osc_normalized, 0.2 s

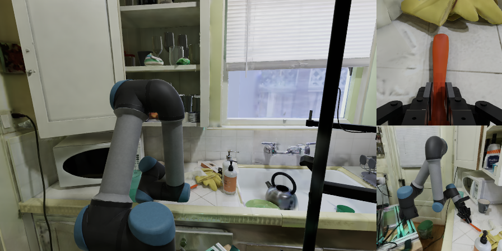R 361 -324 30, 8 -71 -70, -99 -13 2, 12. Camera -412 160 573, 81 -55 -22, -56 -83 -2

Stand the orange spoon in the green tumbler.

[0.021, 0.062, 0.097, 0.055, -0.017, -0.049, 1.00]
